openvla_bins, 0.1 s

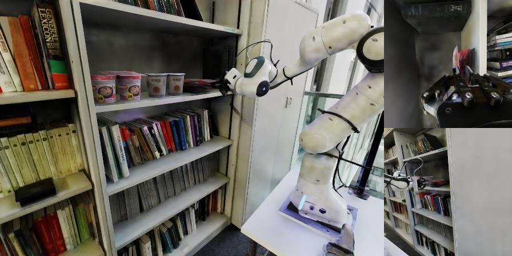R 147 -259 1085, -45 -28 85, -1 95 31, 21. Camera 601, 1 -95 -31

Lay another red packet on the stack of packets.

125 127 130 128 128 128 16
